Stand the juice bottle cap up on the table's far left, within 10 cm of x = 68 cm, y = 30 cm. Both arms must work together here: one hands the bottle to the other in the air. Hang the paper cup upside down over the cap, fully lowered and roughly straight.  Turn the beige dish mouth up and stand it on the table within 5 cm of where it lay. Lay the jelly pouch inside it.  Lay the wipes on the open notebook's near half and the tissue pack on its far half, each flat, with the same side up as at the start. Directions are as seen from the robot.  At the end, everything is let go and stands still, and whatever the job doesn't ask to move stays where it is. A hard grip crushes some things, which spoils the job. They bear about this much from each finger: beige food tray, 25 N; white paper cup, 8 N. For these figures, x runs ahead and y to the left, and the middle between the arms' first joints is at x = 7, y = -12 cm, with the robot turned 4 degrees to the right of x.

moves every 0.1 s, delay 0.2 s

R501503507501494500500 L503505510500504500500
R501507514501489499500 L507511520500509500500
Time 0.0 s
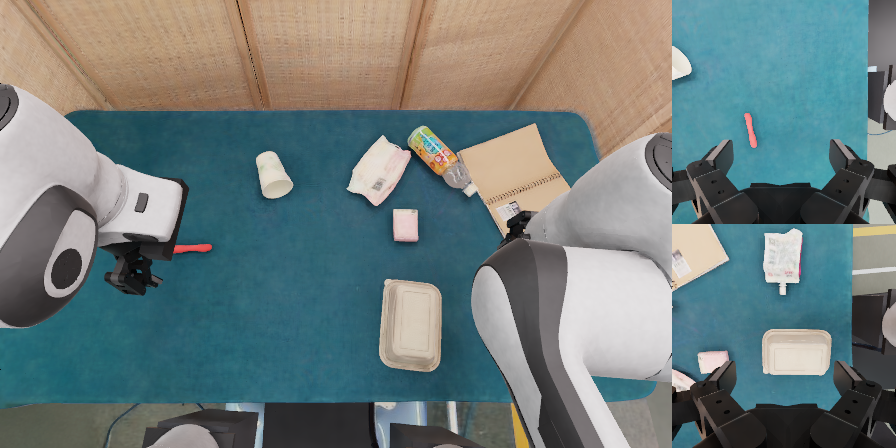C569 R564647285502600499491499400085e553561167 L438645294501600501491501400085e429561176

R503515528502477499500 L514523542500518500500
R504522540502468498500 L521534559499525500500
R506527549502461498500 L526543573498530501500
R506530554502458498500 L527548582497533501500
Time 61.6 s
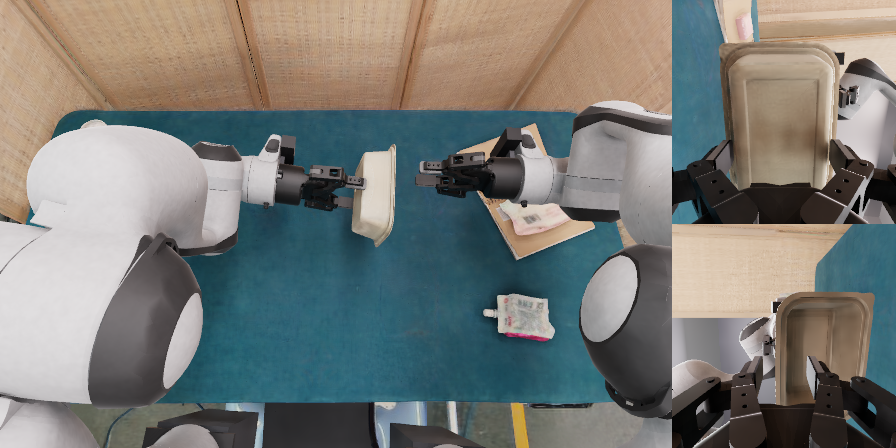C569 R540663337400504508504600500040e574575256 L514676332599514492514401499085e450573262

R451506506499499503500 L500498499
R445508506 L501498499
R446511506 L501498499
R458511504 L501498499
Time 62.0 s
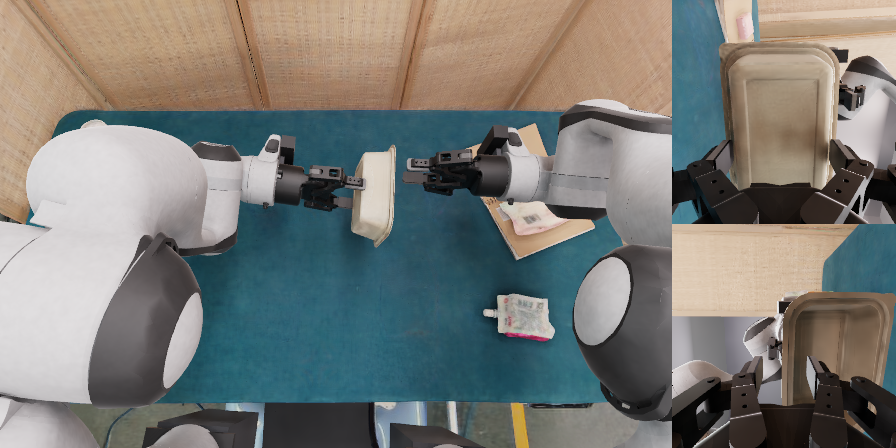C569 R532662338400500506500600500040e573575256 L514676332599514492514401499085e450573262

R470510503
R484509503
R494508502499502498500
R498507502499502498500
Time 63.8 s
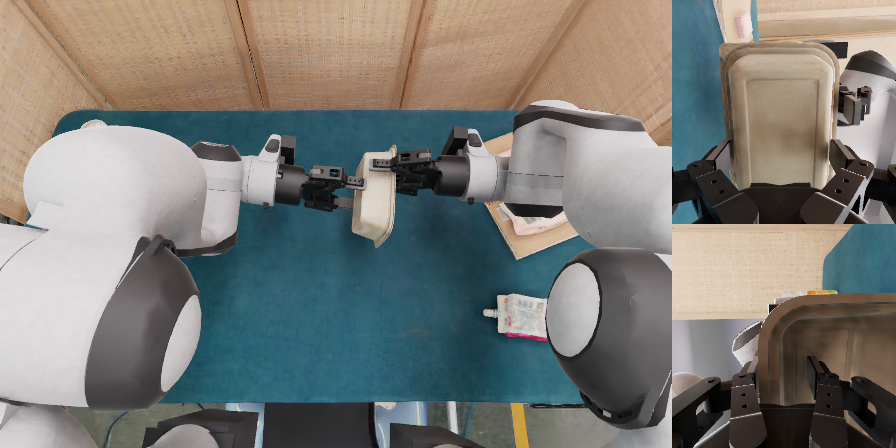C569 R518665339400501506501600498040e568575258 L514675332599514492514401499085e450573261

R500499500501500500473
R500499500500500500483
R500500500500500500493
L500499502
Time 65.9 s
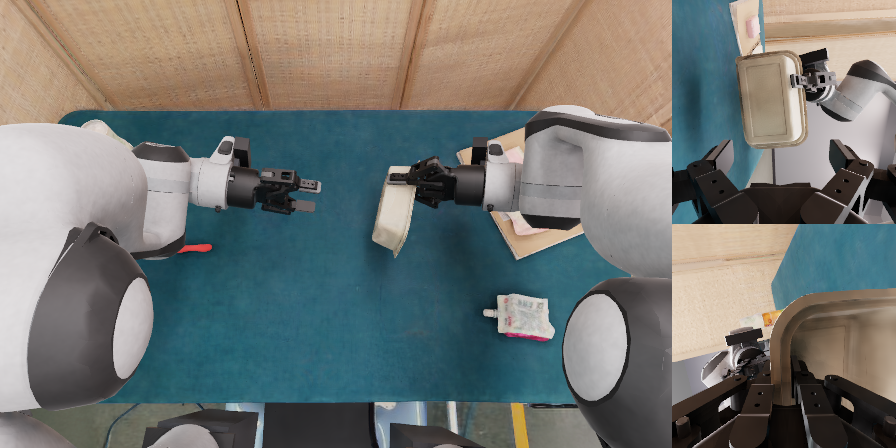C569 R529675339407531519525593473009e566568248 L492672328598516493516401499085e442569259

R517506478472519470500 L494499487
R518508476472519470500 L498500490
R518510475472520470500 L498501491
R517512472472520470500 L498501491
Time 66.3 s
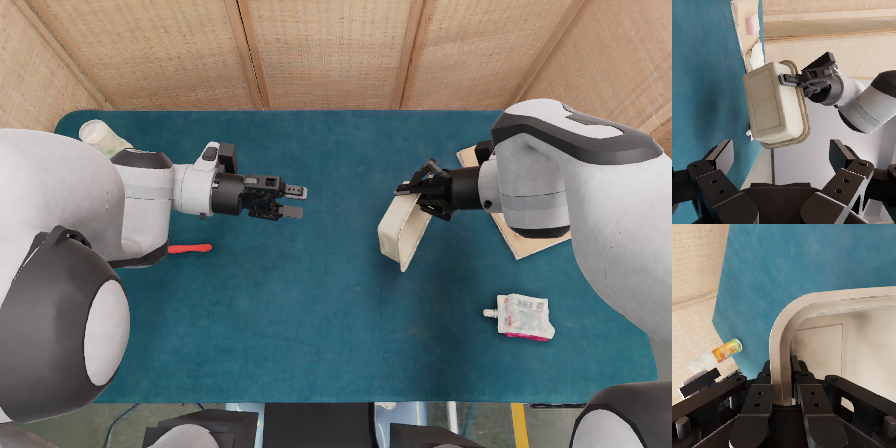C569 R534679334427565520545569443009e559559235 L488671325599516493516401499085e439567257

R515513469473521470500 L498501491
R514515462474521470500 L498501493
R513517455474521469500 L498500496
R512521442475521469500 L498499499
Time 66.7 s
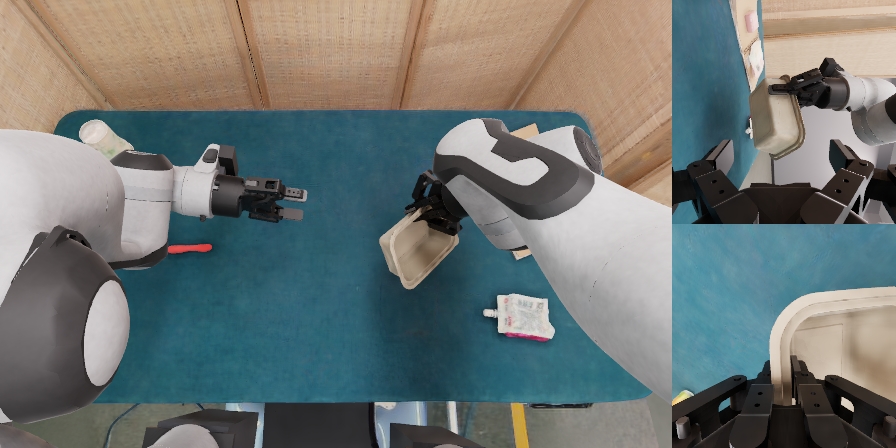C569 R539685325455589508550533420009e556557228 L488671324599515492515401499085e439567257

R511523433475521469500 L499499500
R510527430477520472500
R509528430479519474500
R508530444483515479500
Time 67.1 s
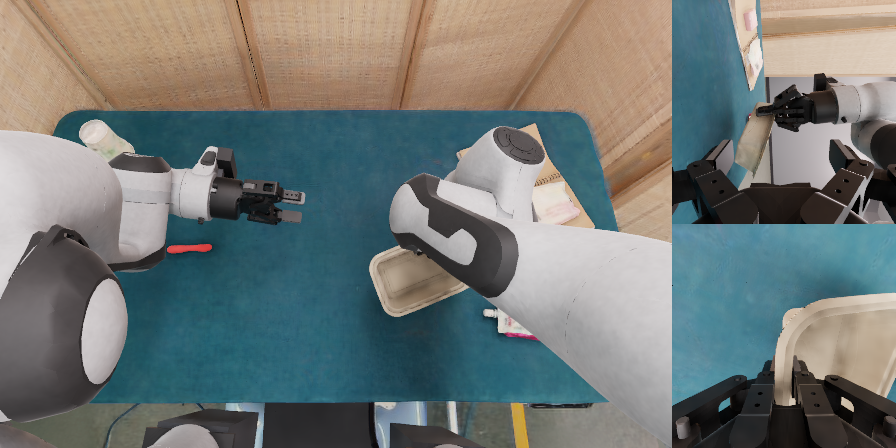C569 R543693309485598489538495408009e555556226 L487671323599514492514401499085e439567257

R508532459487511484500
R506534476491508489500
R506536488494506492500
R505533498497504494500
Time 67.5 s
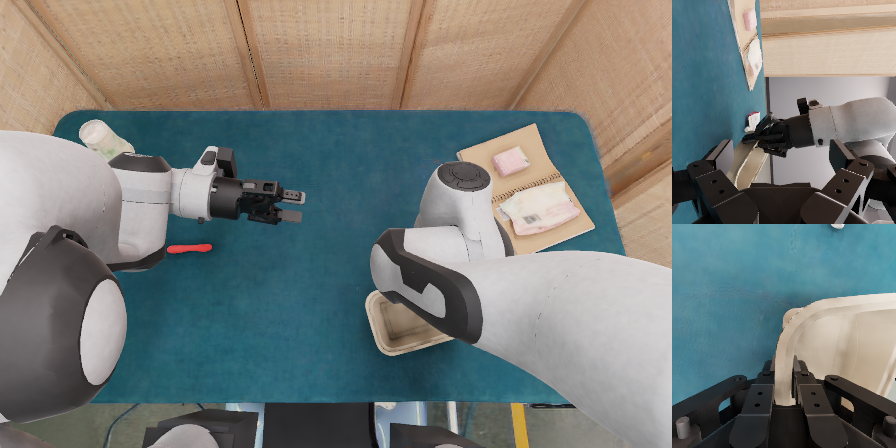C569 R544703291501596473523474406009e553556227 L487671323599514492514401499085e439567256

R503529503499503496500
R502519505500502497500
R502510507500502497500
R502503508500501497500
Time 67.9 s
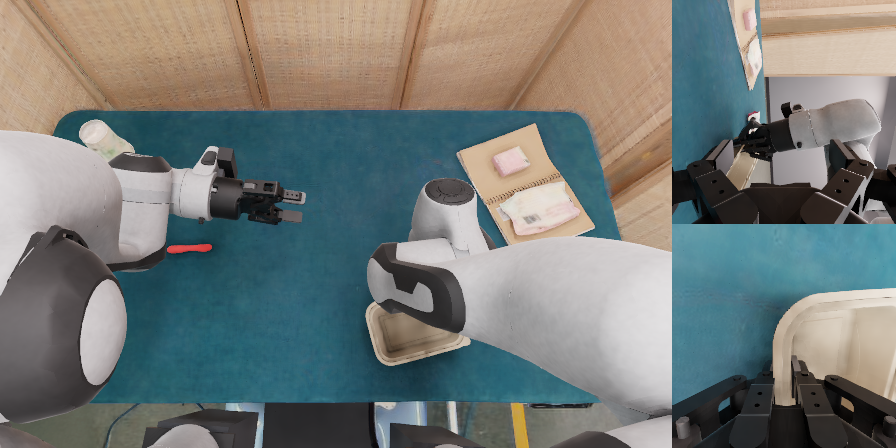C569 R545712288504595469519469407009e552559235 L487671323599514492514401499085e439567256

R502500509501501497500
R502499510501501497500
R502499510501502497500
R501500508
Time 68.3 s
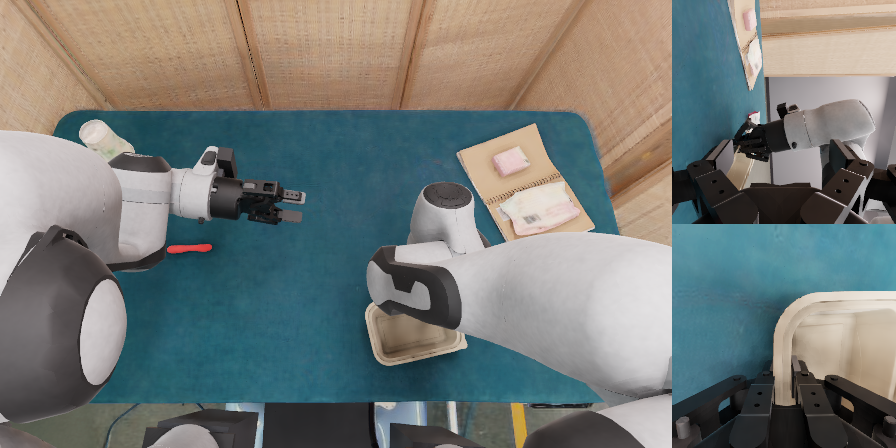C569 R545714287504595469519469407009e552560237 L487671323599514492514401499085e439567256

R501501505
R501501502
hold
hold
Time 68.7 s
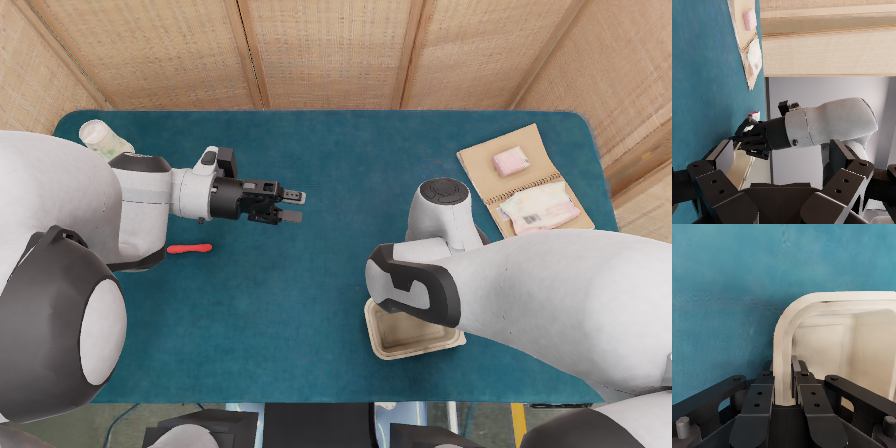C569 R545714290506595470517470406009e552560237 L487671323599514492514401499085e439567256

R502500499
R501499499
hold
hold
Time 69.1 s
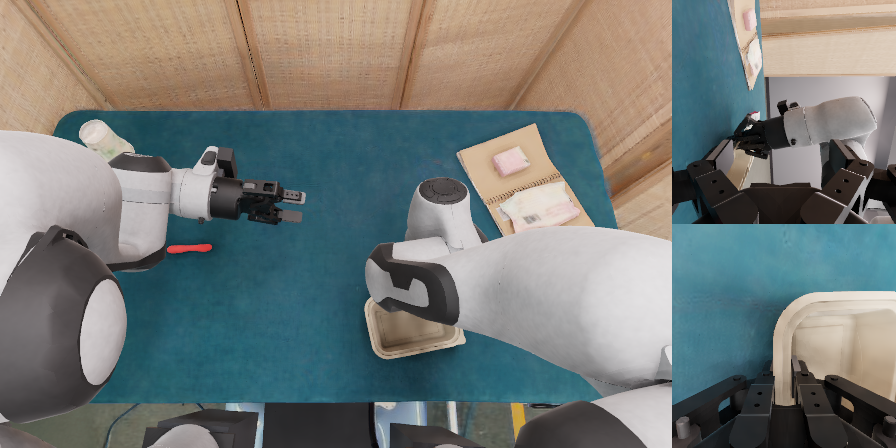C569 R545714290506595470517470406009e552561238 L487671323599514492514401499085e439567256

hold
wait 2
R500499499499499500524
R500499499500499500524
R500499499500499500521
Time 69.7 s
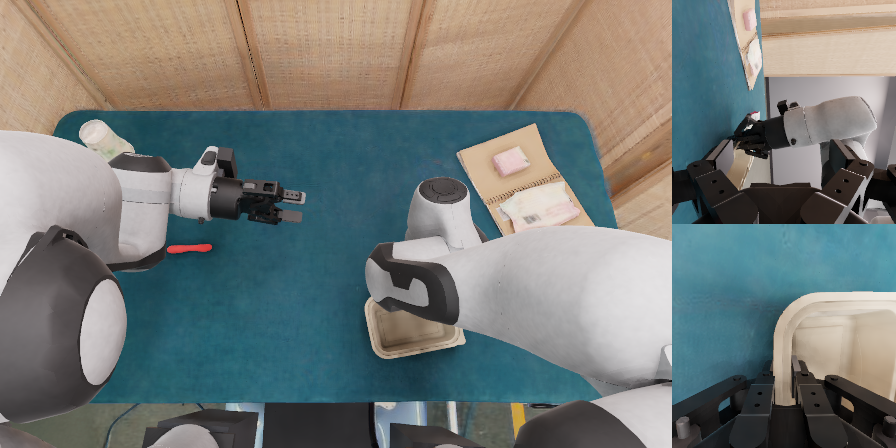C569 R545714290506595470517469406011e552561238 L487671323599514492514401499085e439567256

R500499499500500500511
hold
hold
hold
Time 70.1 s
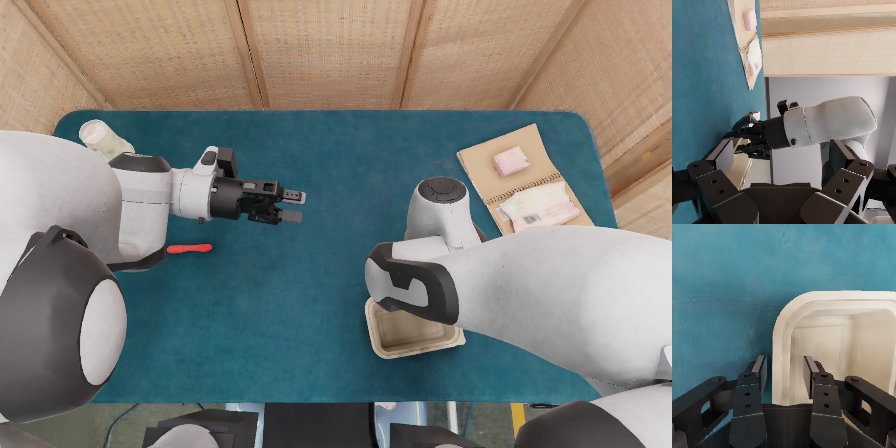C569 R545714290506595470517469407033e552561238 L487671323599514492514401499085e439567256

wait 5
R500491502
R499482505
R498466511
R497452516
R511447513504503501500
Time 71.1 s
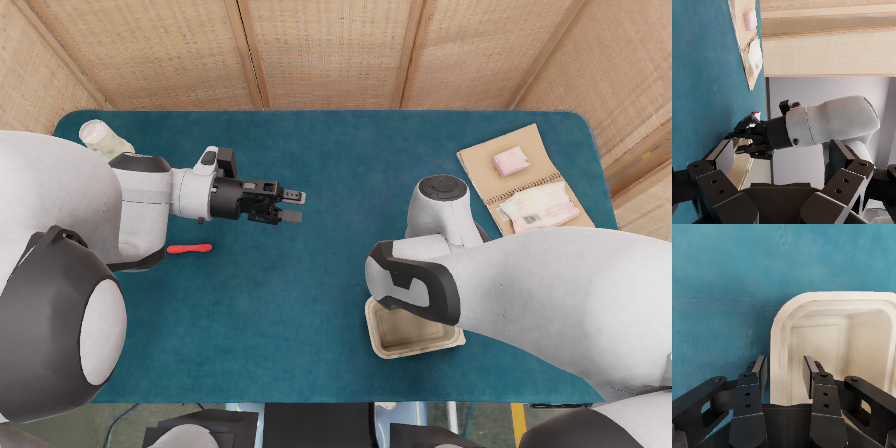C569 R545712290507595469517468407033e552560236 L487671323599514492514401499085e439567256

R524446508508505501500
R548461493512510501500
R566475480515512502500
R576487469517514502500
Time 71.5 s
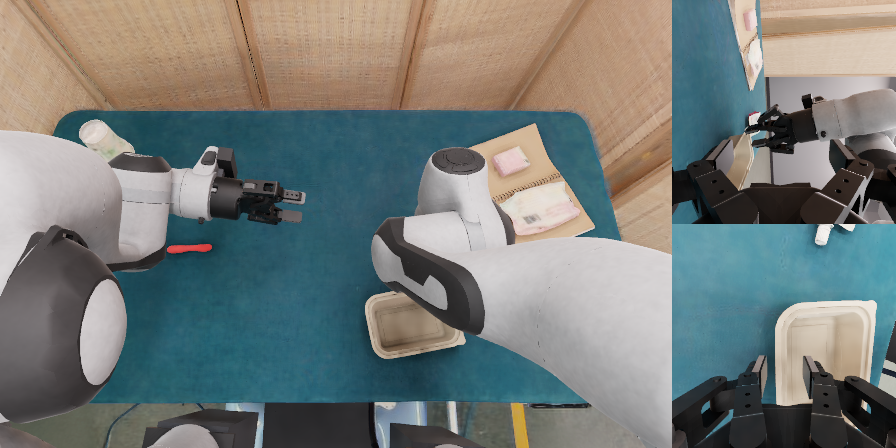C569 R548698295506596472514472405033e554556225 L487671323599514492514401499085e439567256

R578493466519513502500
R566495469518511501500
R555495474517509501500
R538495482514506500500
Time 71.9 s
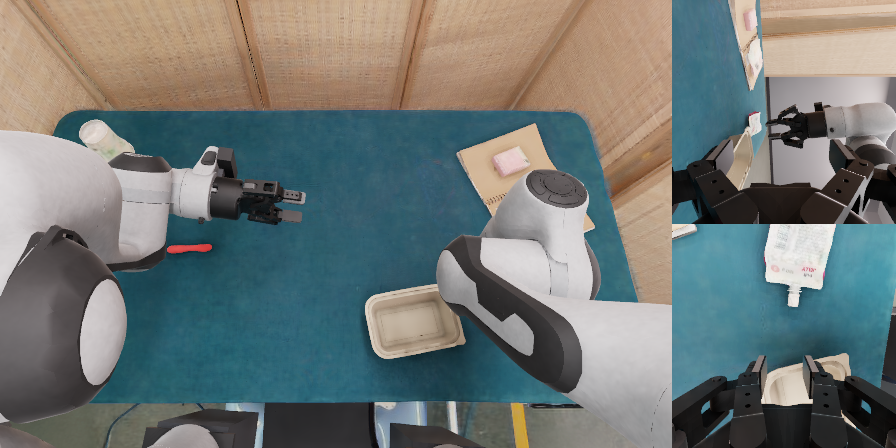C569 R571692289501599485498485401033e559553210 L487671323599514492514401499085e439567256

R526496488511504500500
R514498494508501499500
R507499498506499499500
R503501500505498499500
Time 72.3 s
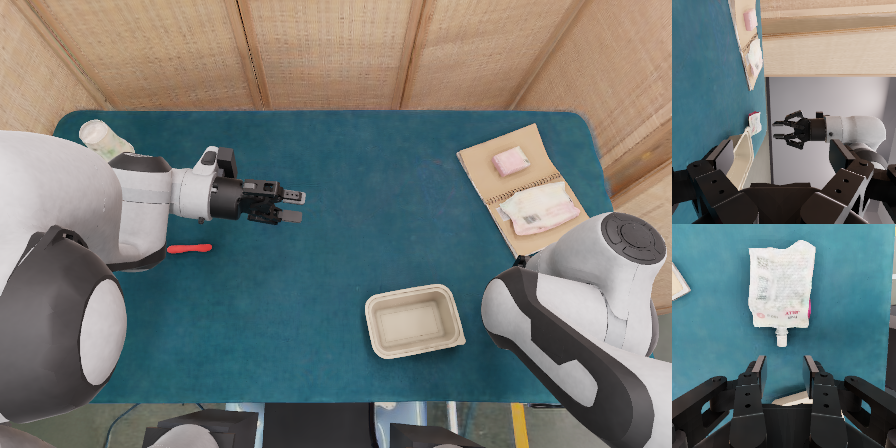C569 R584691283500600495489495401033e560553200 L487671323599514492514401499085e439567256

R503501500504498499500
R503501500504498499500
R503501500503498499500
R503501500503499500500
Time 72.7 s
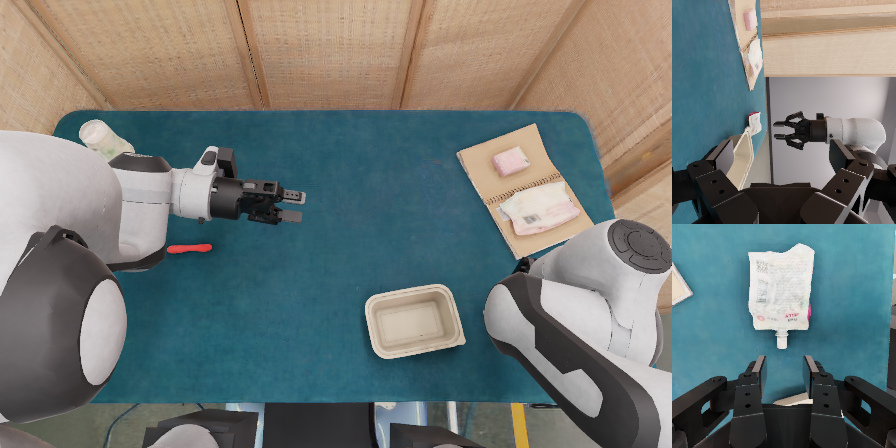C569 R584691283500600497489497401033e560553198 L487671323599514492514401499085e439567256

R502500499
hold
hold
hold
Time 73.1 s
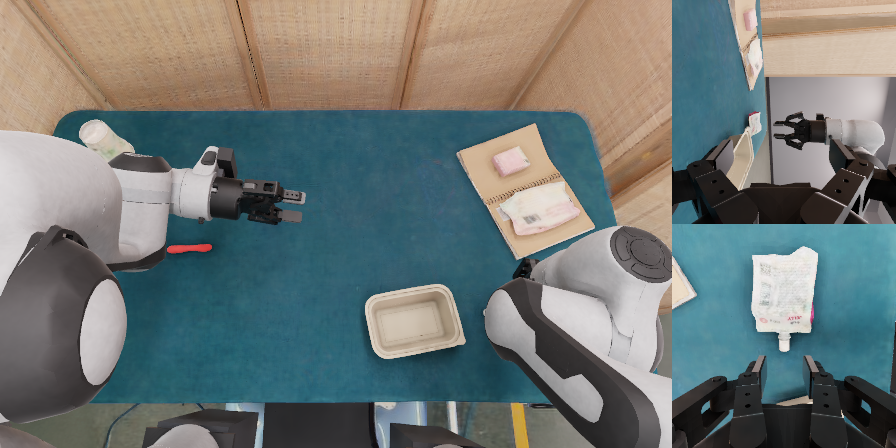C569 R585691283500600500490500400033e560553197 L487671323599514492514401499085e439567256

hold
hold
hold
hold
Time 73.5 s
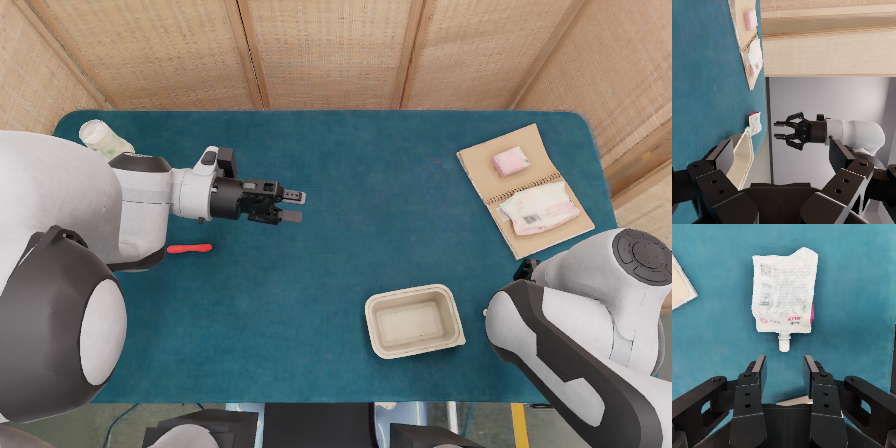C569 R585691283500600500490500400033e560553197 L487671323599514492514401499085e439567256

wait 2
R499508501
R498515501
R497533501
R496548501
R497554500
R498555501497499500500
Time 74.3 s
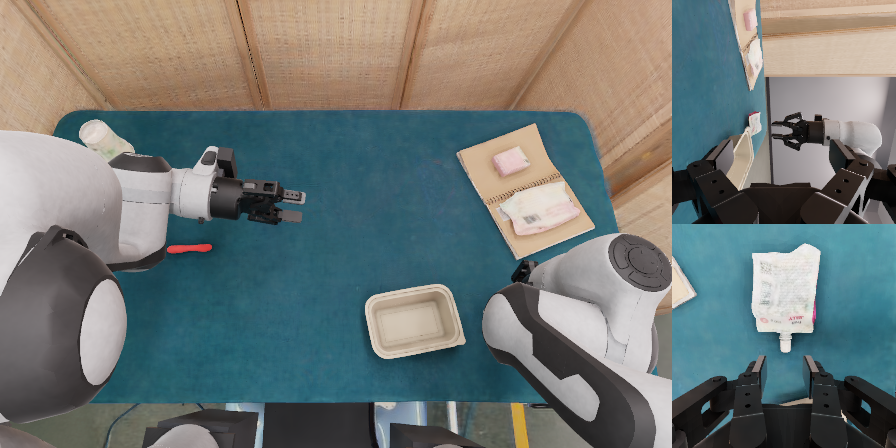C569 R585694283500600502490502401033e561553200 L487671323599514492514401499085e439567256

R500550502497499499500
R501545503497499499500
R503536505
R503529506
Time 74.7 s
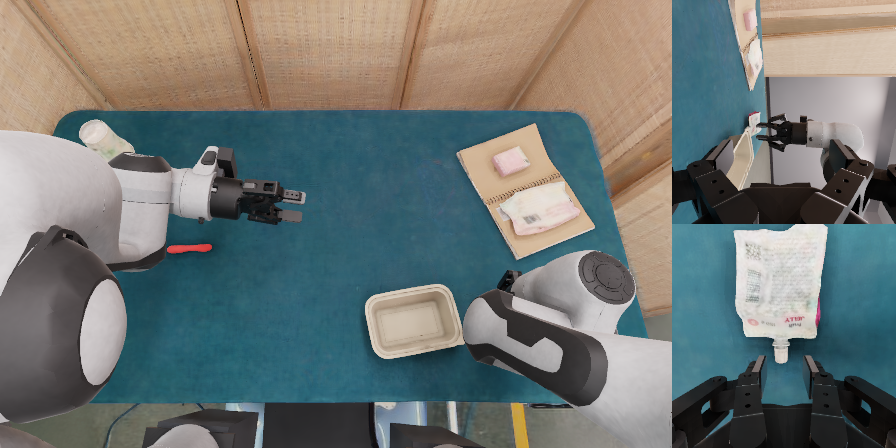C569 R583707281499600502490502401033e562554216 L487671323599514492514401499085e439567256

R502519509
R500512509
R499508509
R499505508
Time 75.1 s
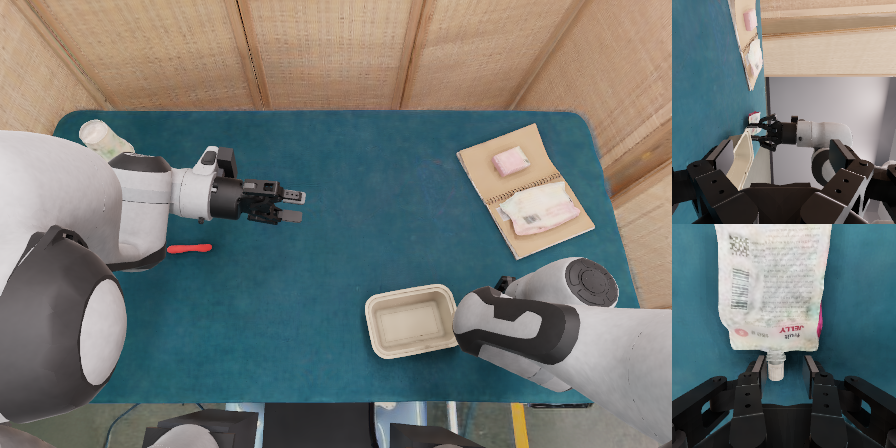C569 R584714281500600500490500401033e563557227 L487671323599514492514401499085e439567256

R499505507
R499505507
R499505506
R499504504
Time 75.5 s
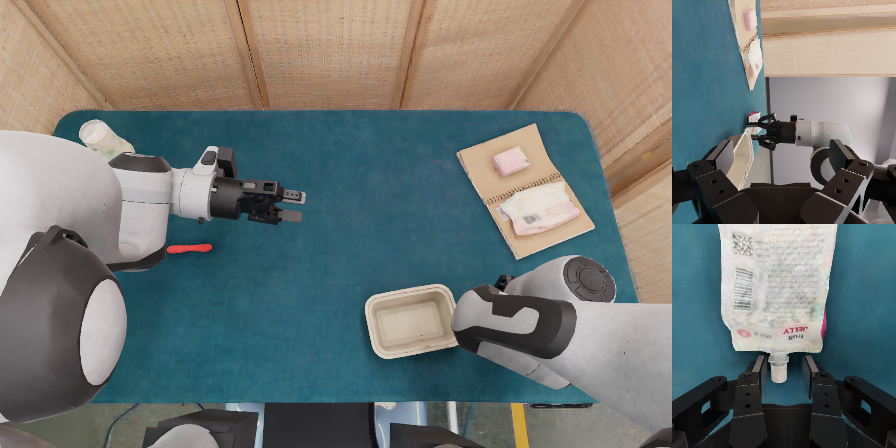C569 R584715282500600500490500401033e563557228 L487671323599514492514401499085e439567256

R499503502
hold
hold
hold
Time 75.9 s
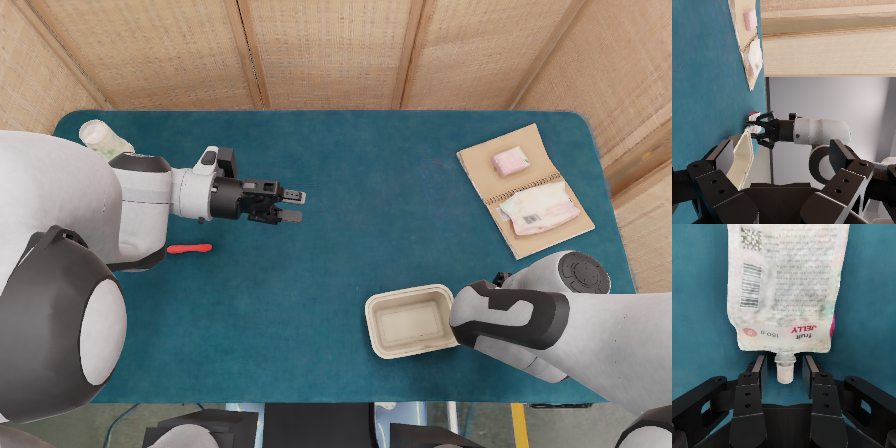C569 R584716283500600499491499400033e563558231 L487671323599514492514401499085e439567256

hold
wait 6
R500498500501501500467
R500498500501501500467
R500498499500500500470
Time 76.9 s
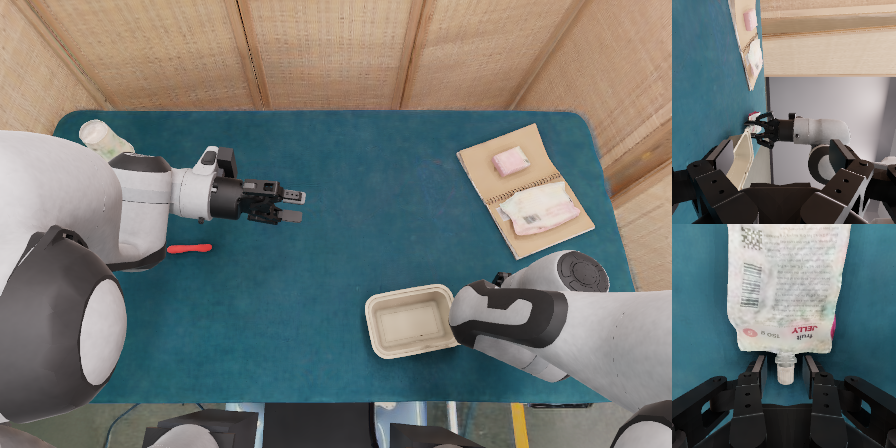C569 R584716283500600499491499400031e563558231 L487671323599514492514401499085e439567256

R499499499500500500481
R499499498500500500486
R499499498500500500486
R499499498500500500486
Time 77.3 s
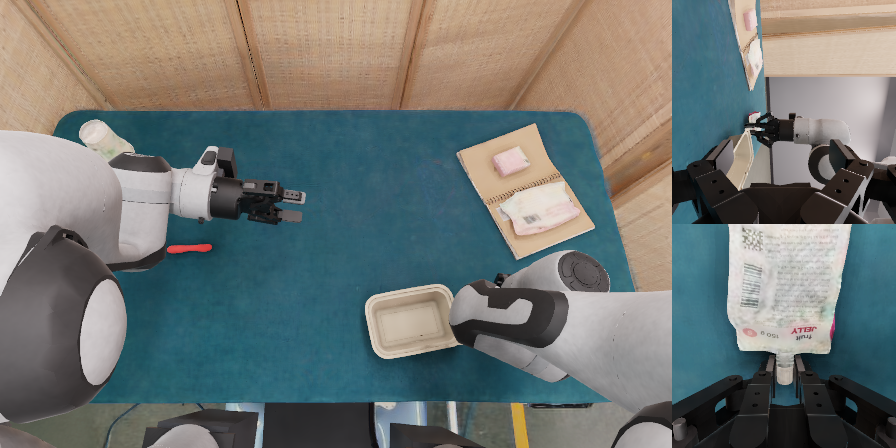C569 R584716283500600500490500400014e563558231 L487671323599514492514401499085e439567256

hold
hold
hold
hold
R500490500499499500490
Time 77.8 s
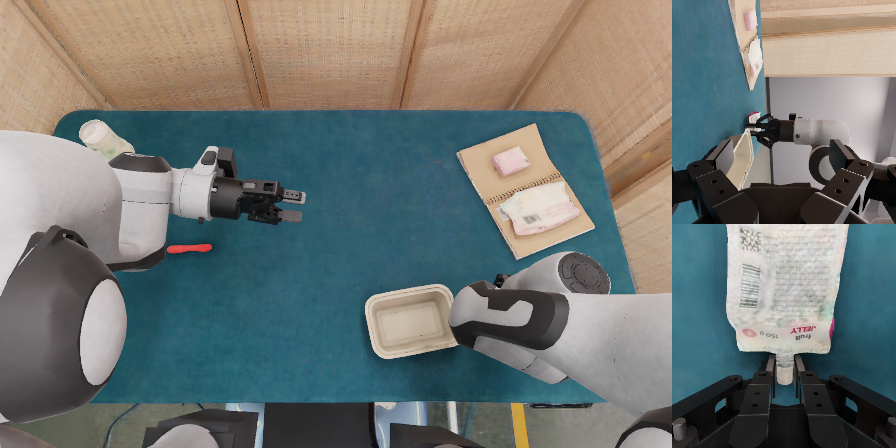C569 R584716283500600500490500400014e563558230 L487671323599514492514401499085e439567256

R501480500498497500490
R496457499496494501490
R492435498494492502490
R469432497493490503490
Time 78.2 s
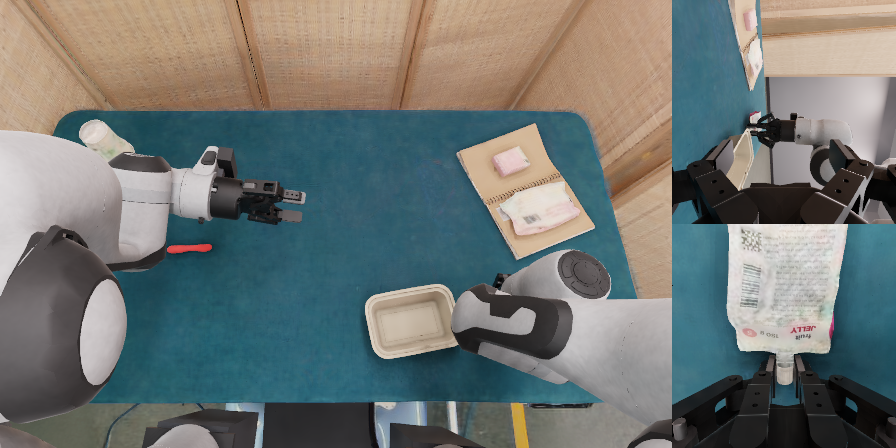C569 R584714283501600499493499400014e563557226 L487671323599514492514401499085e439567256

R449435495492489503490
R428456492492488502490
R416475488492488502490
R411490486491488502490
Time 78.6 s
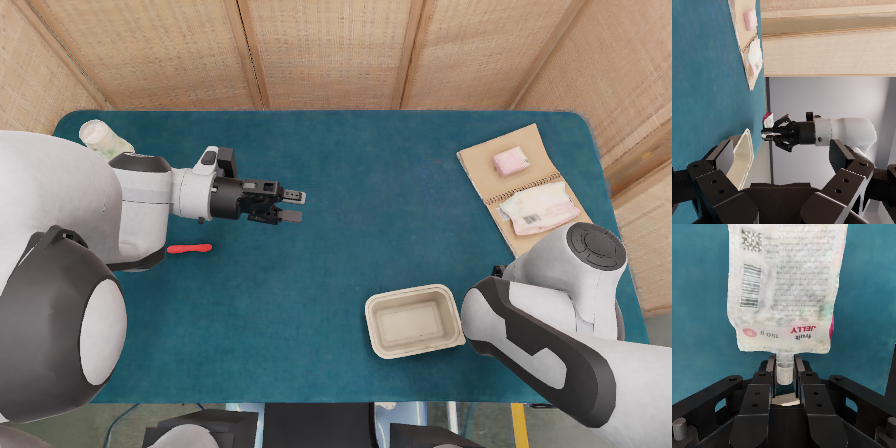C569 R575698282499600491503491400014e561553207 L487671323599514492514401499085e439567256

R410497484490489502490
R413500485490490502490
R414501487491490502490
R433512493492492502490
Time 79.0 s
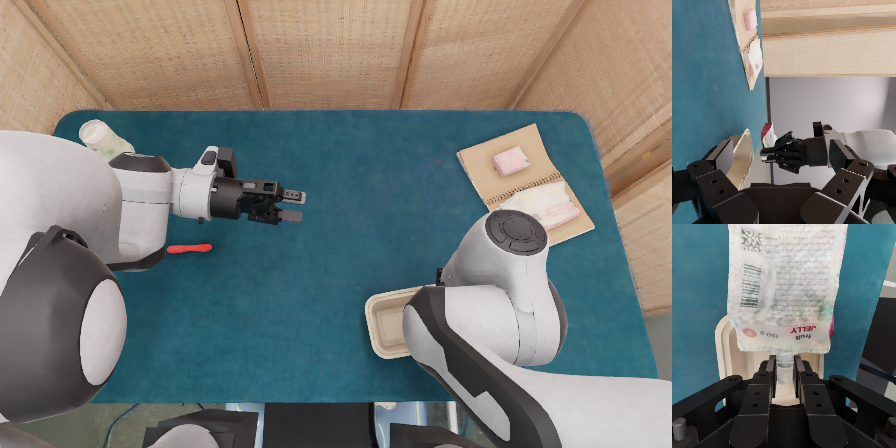C569 R549693277499599484517485403014e559553200 L487671323599514492514401499085e439567256

R451523498493495501490
R472533502494498501490
R485539506495500501490
R492542508496501501490
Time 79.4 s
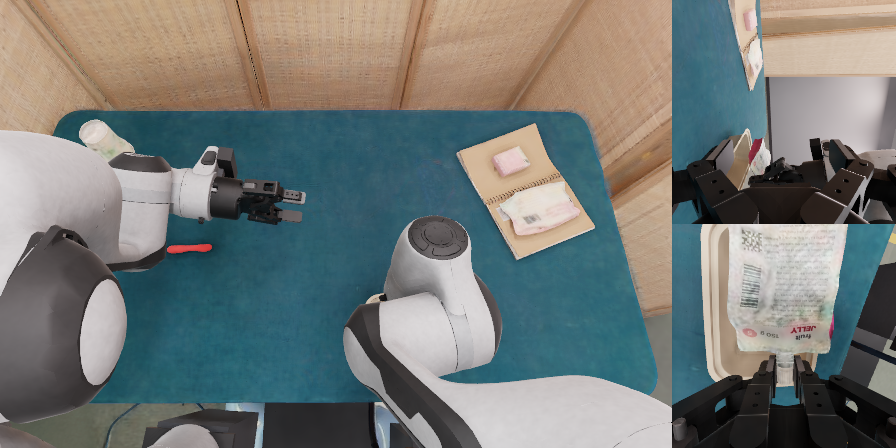C569 R530695272500598479526480405014e556553204 L487671323599514492514401499085e439567256

R493543508
R493539509
R492534508
R492525508
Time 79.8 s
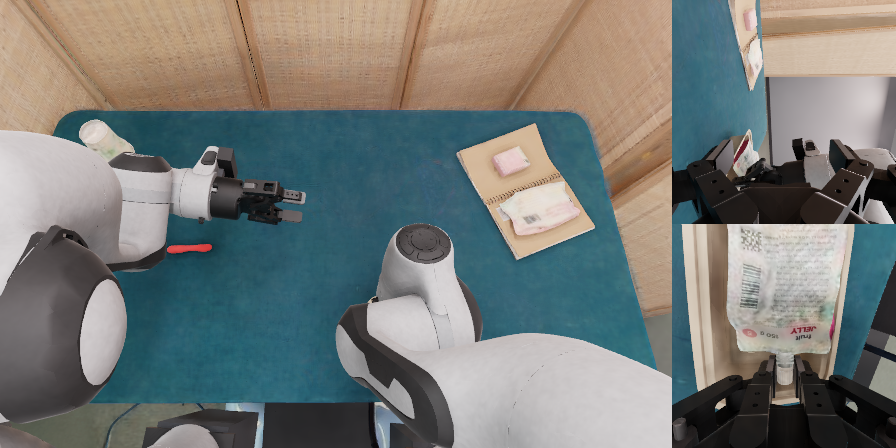C569 R529705272501597477524478405015e552554215 L487671323599514492514401499085e439567256

R492518507499498502490
R492512507
R493508507
R493506506
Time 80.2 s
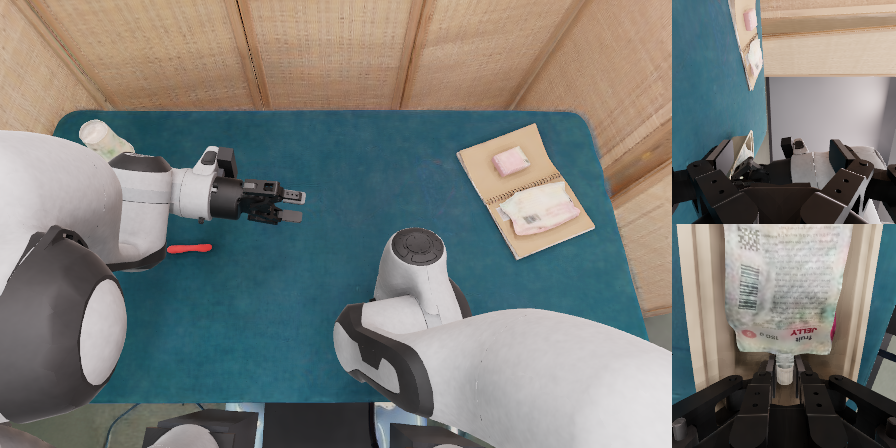C569 R529711272501597477523477406015e549555223 L487671323599514492514401499085e439567256

R493506506
R494505505
R496505504
R498503503
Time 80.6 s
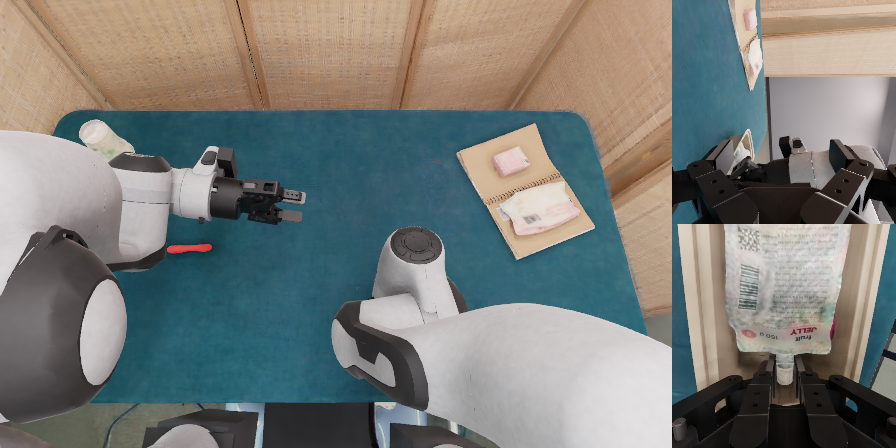C569 R528712273500597476524477406015e548556224 L487671323599514492514401499085e439567256

R499502502
hold
hold
hold
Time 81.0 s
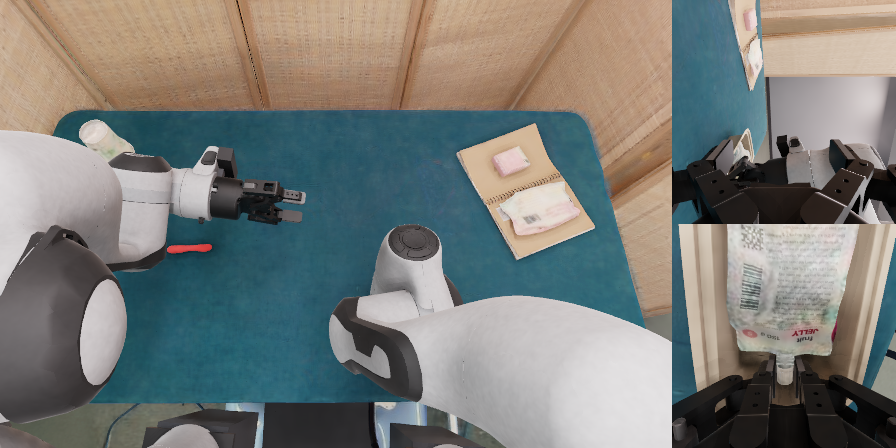C569 R527713274499597476525477406015e548556226 L487671323599514492514401499085e439567256

R500500501500500500514
R500500501500500500513
R500500501500500500513
R501500499500500500505
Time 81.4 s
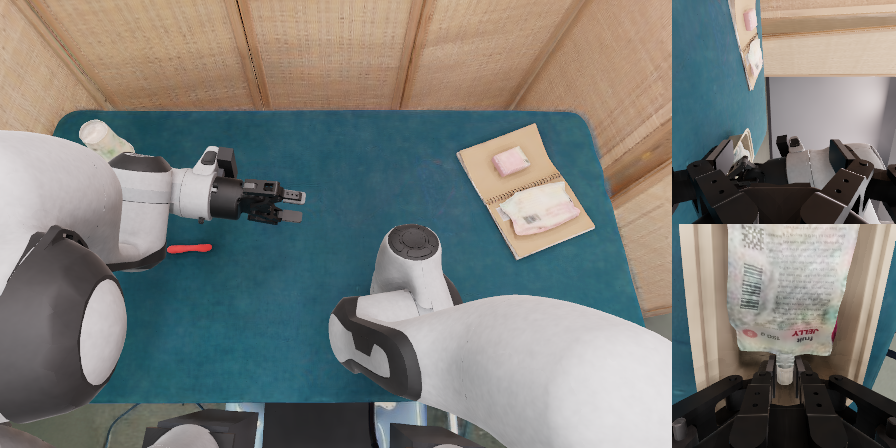C569 R527713274499597476525477406018e548556226 L487671323599514492514401499085e439567256

R502500498
R502499498
R502499498
R502499498
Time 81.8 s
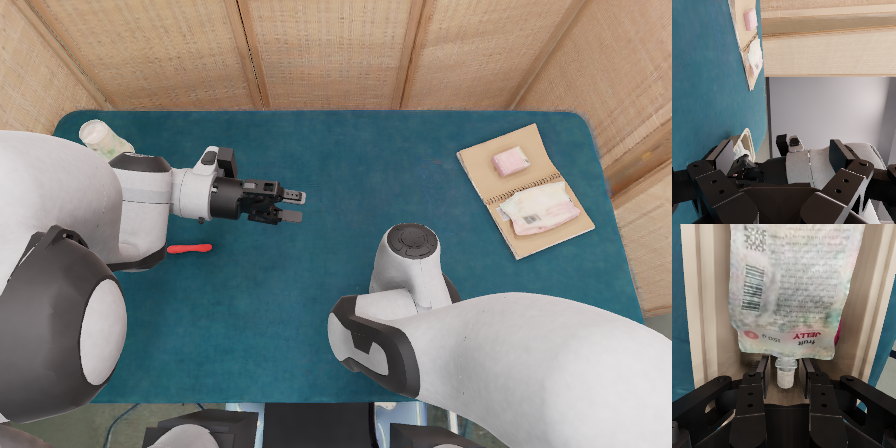C569 R526713275499597476525477406027e547557227 L487671323599514492514401499085e439567256

R502499498
R502499498
R502499498
R502491499
R501483502
R501462507
R501443511
R502427515
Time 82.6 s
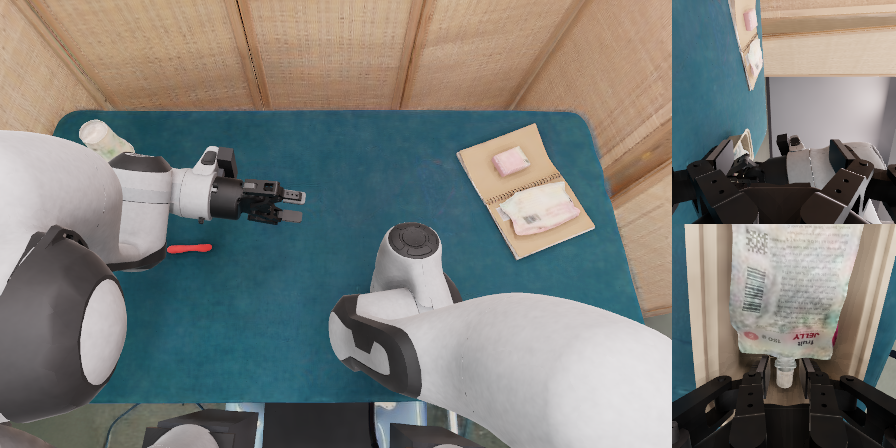C569 R527712275499597476525477406027e548556225 L487671323599514492514401499085e439567256

R503418517
R504423514
R505433511
R506450506500501497500
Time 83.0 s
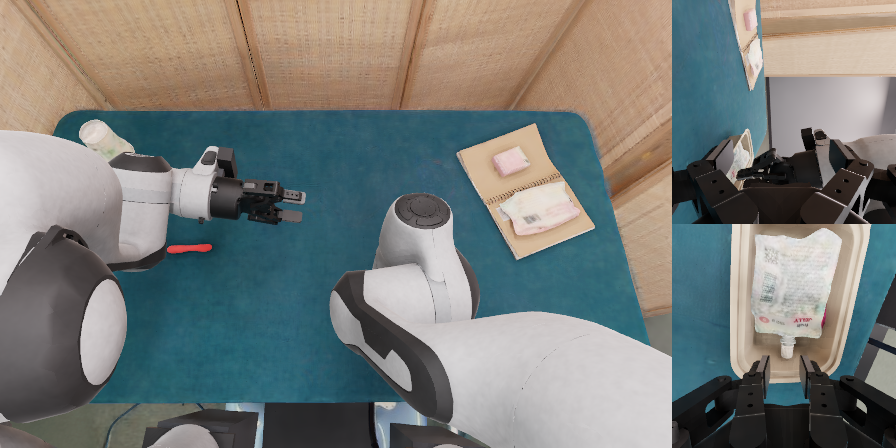C569 R526695280498597476527477406027e552553213 L487671323599514492514401499085e439567256

R507464503499501496500
R507478500499502496500
R506487498498502496500
R506492497498502497500
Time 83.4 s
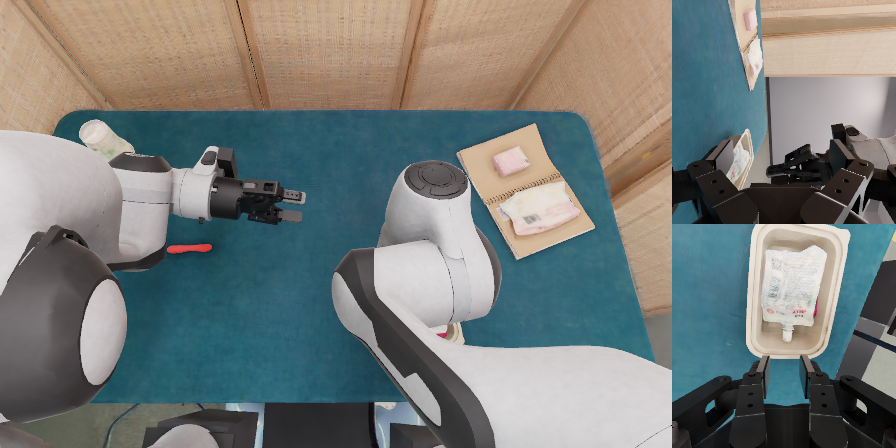C569 R526681283497597477528479406027e556553203 L487671323599514492514401499085e439567256

R506493497498502497500
R506493498499502497500
R506493498499502497500
R505494499499501497500
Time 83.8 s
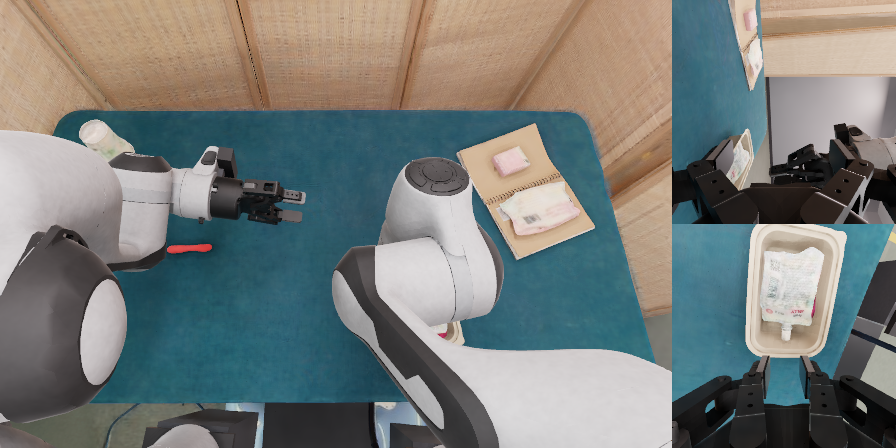C569 R526681283497597477527478406027e556553202 L487671323599514492514401499085e439567256

R502494499
R500496499
R498498499
R498500499
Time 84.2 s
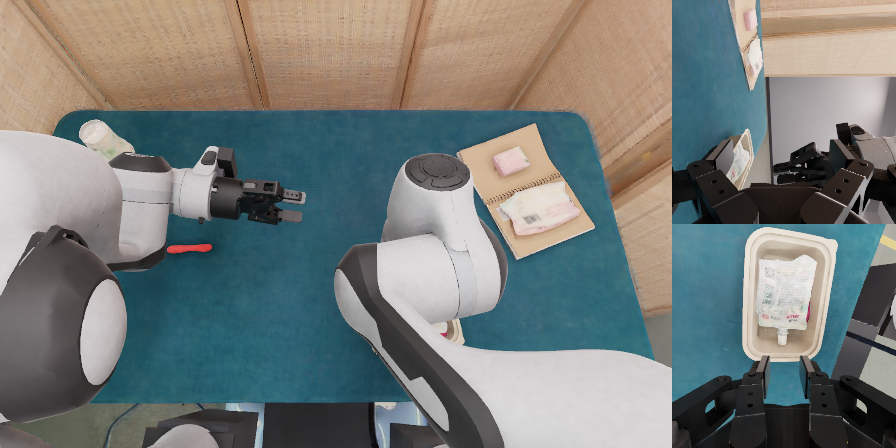C569 R528679283500597476526477406027e556553201 L487671323599514492514401499085e439567256

R498501499
hold
hold
hold
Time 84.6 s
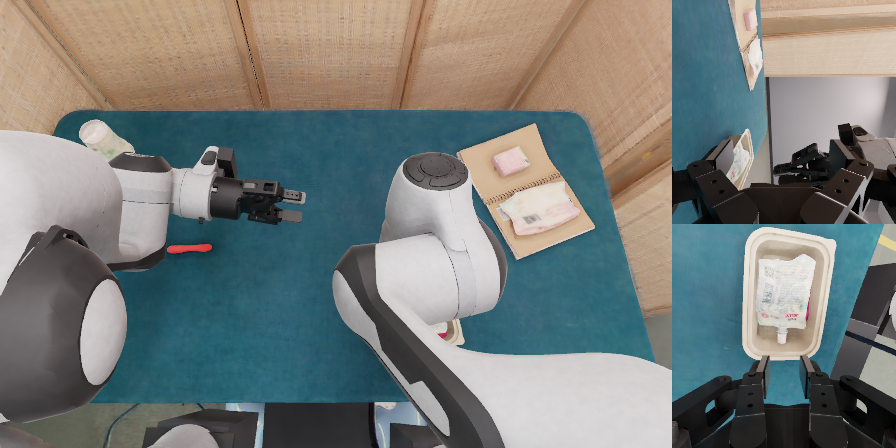C569 R527678283500597476526477406027e556553201 L487671323599514492514401499085e439567256

hold
hold
hold
hold
